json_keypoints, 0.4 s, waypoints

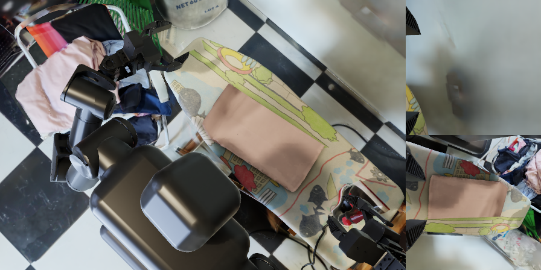R 278 -265 326, 20 55 -81, 92 17 34, 52. L 372 335 193, 93 -26 -24, -28 -96 -4, 94. Camera 77 -18 1221, 12 11 -99, 69 -73 0
{"right": {"points": [254.1, -331.5, 422.8, 245.0, -271.1, 313.4, 311.5, -259.0, 338.2]}, "left": {"points": [259.7, 365.9, 222.7, 356.0, 279.7, 191.2, 387.8, 389.5, 195.8]}}

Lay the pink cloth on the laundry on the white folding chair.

{"right": {"points": [252.1, -348.5, 427.0, 244.7, -285.1, 319.2, 310.8, -273.6, 345.6]}}
